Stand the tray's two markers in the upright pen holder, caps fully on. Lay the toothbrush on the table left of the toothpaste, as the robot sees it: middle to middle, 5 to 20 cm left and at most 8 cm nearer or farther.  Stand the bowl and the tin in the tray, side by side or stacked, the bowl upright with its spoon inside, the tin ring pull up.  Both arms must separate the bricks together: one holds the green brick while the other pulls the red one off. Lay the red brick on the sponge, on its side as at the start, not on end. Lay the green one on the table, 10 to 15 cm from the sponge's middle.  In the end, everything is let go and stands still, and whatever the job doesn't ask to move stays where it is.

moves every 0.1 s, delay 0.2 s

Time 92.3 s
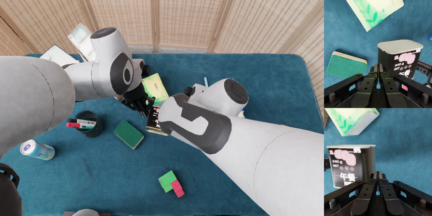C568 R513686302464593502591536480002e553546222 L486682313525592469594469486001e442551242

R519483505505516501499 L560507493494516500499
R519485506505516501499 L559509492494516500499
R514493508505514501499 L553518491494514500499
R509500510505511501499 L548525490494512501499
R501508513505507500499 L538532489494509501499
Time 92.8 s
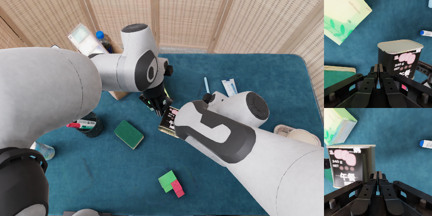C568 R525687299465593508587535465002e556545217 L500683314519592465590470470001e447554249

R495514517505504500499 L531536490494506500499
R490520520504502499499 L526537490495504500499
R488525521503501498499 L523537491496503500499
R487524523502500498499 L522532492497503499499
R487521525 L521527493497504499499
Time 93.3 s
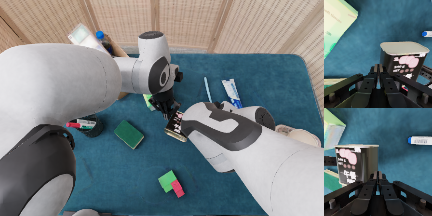C568 R529692296464592513582538458002e555546220 L506693314516591461589470465001e451560256

R486515525 L521520494497504499499
R486509525503499499499 L521515494498504499499
R486504524504500500499 L521511493498504499499
R486501523504500500499 L520510493498504499499
R487498521504500500499 L519509493498504499499
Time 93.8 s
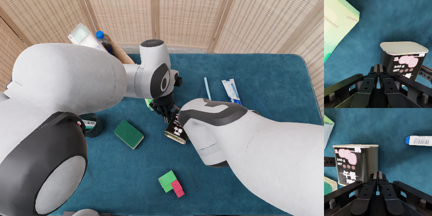C568 R529701296466593512583536457002e551548231 L506700313516591461589470466001e452563261

R488497520503499500499 L518509493498504499499
R491499517503499500499 L514509496498504499499
R494500514503499500499 L511509499498504499499
R499502510503499500499 L507509504498504499499
R505503505 L502508508498504499499
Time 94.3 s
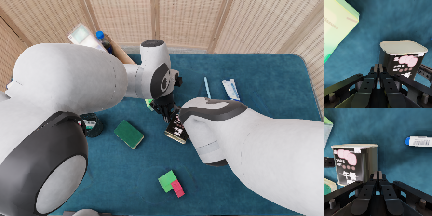C568 R529702297465593512583537458002e551549232 L506700314516591461589470466001e452563261

R508500504 L499505510498504499499
R511498502 L496503511497504499499
R510488501 L495491511497503499499
R509478500 L496481510498503499499
R511466506498499500499 L492471498502502496499
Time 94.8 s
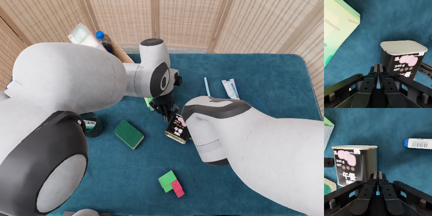C568 R530702297465593514583538459002e552549232 L505700314516590460588469465001e452563261

R513456509495500501499 L488462485505501492499
R517460519491500502499 L487467467509499487499
R520469527488499503499 L486476454512497484499
R519482527489499502499 L486487456512497487499
R512495535486499501499 L495498455513497488499
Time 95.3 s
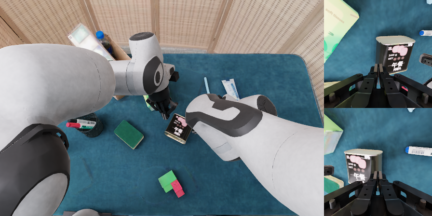C568 R532691302464593507584536459002e556547225 L504690313525590464585462464001e449558254

R504505539484498500499 L507503459513497488499
R499513536484498499499 L513505467512498489499
R495519536484497499499 L513506474509499492499
R493523531486498498499 L513504482508499494499
R494522526487498498499 L513502489507500494499
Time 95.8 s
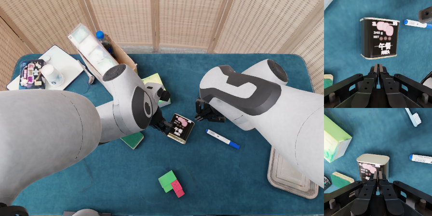C568 R533685313458591493583534455002e557548231 L505690297542588479580453463001e446550237

R495519522489498498499 L513501492506500495499
R497514517492498497499 L510500495504501496499
R498511514493499497499 L508500497503501498499
R498509512494499497499 L506499499503501498499
R498508510494499497499 L506499499503500498499
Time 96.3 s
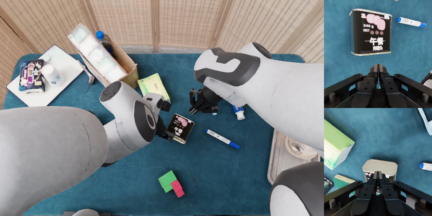C568 R529690320457588481583531454002e555553245 L508691292547587484578450461001e447549234

R498509510495499497499 L506499498503500498499
R499510510495499497499 L506499498503501499499
R499510509495499496499 L506499498
R500510508495499496499 L506498499
R501509507496499496499 L505498500
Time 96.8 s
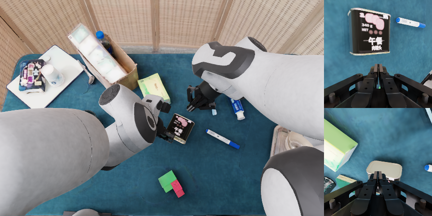C568 R527690323456587477583530453002e554555249 L509692291549586486577450461001e447549234

R503508505497499496499 L505498500
R504508504497499496499 L504498501
R504507503497500496499 L504498500
R504507502497500496499 L503498500
R503506503498500497499 L501499501
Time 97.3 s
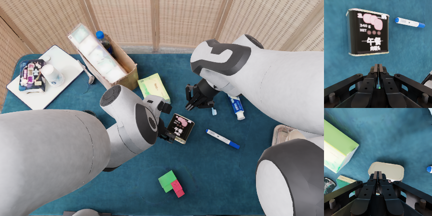C568 R526691324456586475583528453002e554557251 L509692291549586487577450460001e448549234

R502505502 L500499501
R502503502
R502500501
R502499500
R501498499
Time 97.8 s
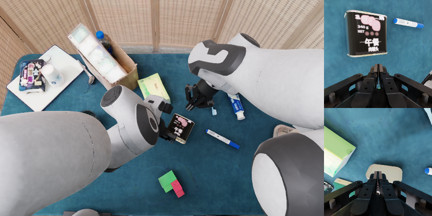C568 R527693325459587473584525452002e554558253 L510691291549586487577450459001e448549233

R500498499
R499498498
R499498499
R499498499
R500498499
R500498499
R500498499
R500498499
R500498499
R500498499
R500498499
R500498499
R500498499
R500499498
hold
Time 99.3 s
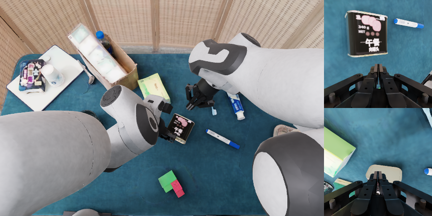C568 R527693325459587473584525452002e554558253 L510691292549586487577450459001e448549233

R501500498
R501501498
R501501498
R499508495 L499508497
R498514491 L498515495
R498522492 L499524496
R497527496 L500532498
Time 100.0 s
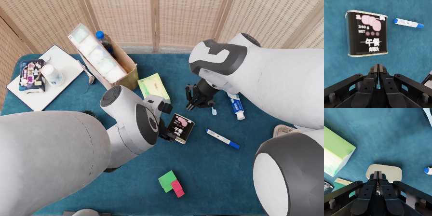C568 R527693324459587473584525452002e554558253 L510691291549586487577450459001e448549234

R496527500 L502532502
R495525502 L505529505
R493520501 L510520510
R492515500503501502499 L513513514
R491512499503501502499 L513508516
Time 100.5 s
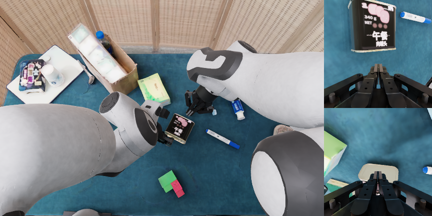C568 R527697320460587471585523452002e554558254 L508698289549586487576450459001e449551239

R490510498503501502499 L512507517
R490509495503501501499 L510507517
R488507493503501502499 L509507518
R487506490503501502499 L508509518
R486505487503501502499 L508509519
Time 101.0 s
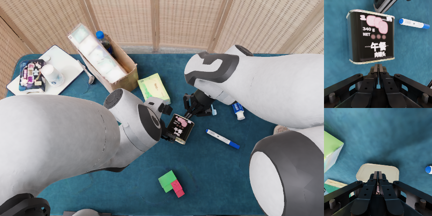C568 R526700318460587471585522452002e553558254 L511698293550585488576449459001e449552242

R487504488 L508506520
R487505488 L509504520
R487505488 L511498522
R487505489 L514493524
R487506489 L517486527
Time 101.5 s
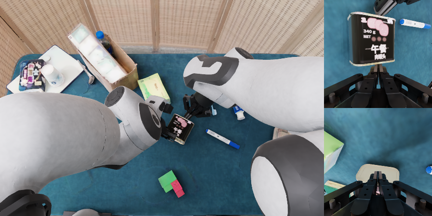C568 R526700318461588474584523452002e553558253 L510698294549586487576450458001e449552242

R487506489 L520479531
R487508490 L522473535
R488509490499499503499 L524469538
R489511493498499503499 L524468538502498498499
R490512495497498504499 L523469537503498498499
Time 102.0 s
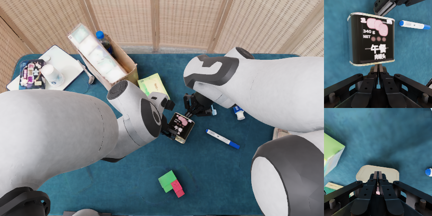C568 R526700319461589476584523452002e553558253 L511696296548586483576450459001e449552242

R490515497496498504499 L522472537504498499499
R490517501495497505499 L520476537504497499499
R491518504495497505499 L519480537504497499499
R492519505495497505499 L518484534503498500499
R492520507495497505499 L517488531
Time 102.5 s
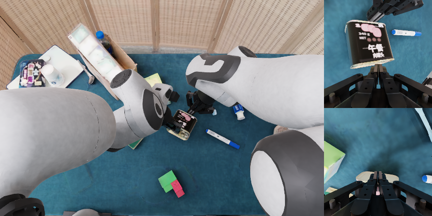C568 R529701323462590478584524451002e553559254 L515689301549586484576449459001e448551241

R494521509495497504499 L516493527
R496518514496497504499 L516497525
R500514520497497504499 L515501522
R506512528498498503499 L513505518
R511510534499498502499 L512509515
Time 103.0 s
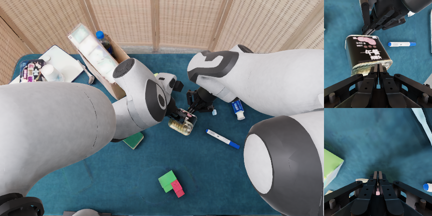C568 R529705325460588475584524451002e554563259 L519684309550586488575450458001e448551241

R514509536 L511510512497499502499
R515508536 L511509511497499502499
R513503532 L512509513497500502499
R511499530 L513508516
R509491526 L515506521
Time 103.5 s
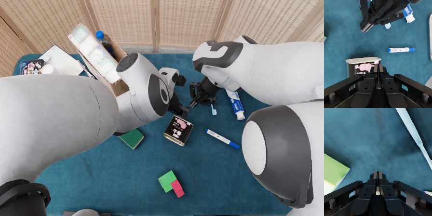C568 R533703334459587474584525451002e555566264 L521684313550586488576450458001e449553244

R507484524 L517504525
R505477520 L514495520
R504471517 L511487514
R504467512 L503479507498500502499
R504463509 L496473502499500503499
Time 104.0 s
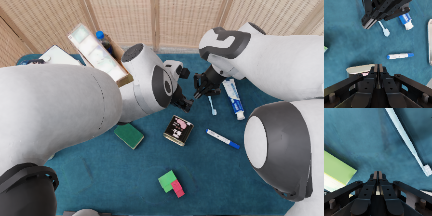C568 R536697340459587473584525452002e556566264 L524682319550586488575450458001e449554247

R503466505499504497518 L480473496501499506499
R501470502499508495518 L466475492502499508499
R500475500498510494517 L457479488502499509499
R498485495497512493528 L451483485502499509499
R496493491497513492523 L448485484502499510499
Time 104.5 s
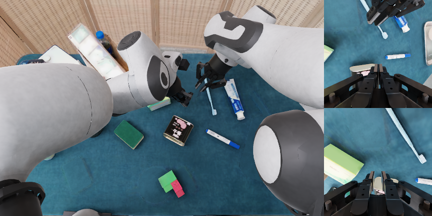C568 R537684343460588475582523448017e557562259 L520673321548587489577452457001e447551242

R495499489496513491522 L448485485502499510499
R496503493498510493509 L461489487501498508499
R496504495499510493521 L462488488500498508499
R497505496500512492521 L460488488500499508499
R497505495500514491519 L455487488500499509499
